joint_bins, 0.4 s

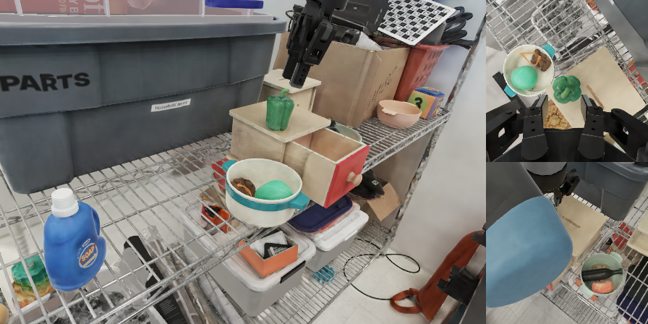R joints -199 -60 85 -117 -78 -76, 696 -50 212, 9 18 -98, 84 -54 -2, 41. Camera 360 371 346, 62 -60 -51, -65 -75 9

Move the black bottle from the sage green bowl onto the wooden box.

128 127 129 128 126 130 78
